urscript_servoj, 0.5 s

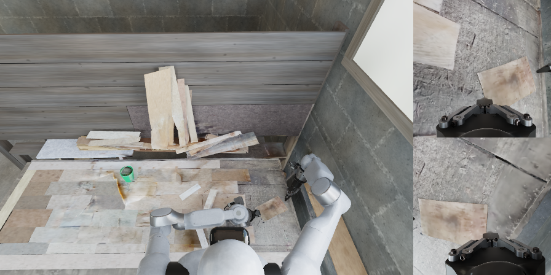R joints 35 53 -124 42 75 -40 -79, 489 -423 18, -27 27 -92, 45 -81 -37, 0. L joints 10 -80 53 -97 -128 -8 -61, 399 -245 18, 33 -52 -79, 10 -81 57, 0. Camera -97 48 1228, 67 0 -74, 0 -100 0
servoj([0.6190, 0.9179, -2.1607, 0.7365, 1.3008, -0.6988, -1.3820]) # right
rq_move(255) # right
servoj([0.1727, -1.4040, 0.9175, -1.6899, -2.2396, -0.1474, -1.0726]) # left
rq_move(255) # left

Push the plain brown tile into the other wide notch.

servoj([0.6184, 0.9561, -2.2591, 0.7372, 1.4146, -0.6617, -1.3528]) # right
servoj([0.1812, -1.4105, 0.9300, -1.6620, -2.2325, -0.1438, -1.0466]) # left
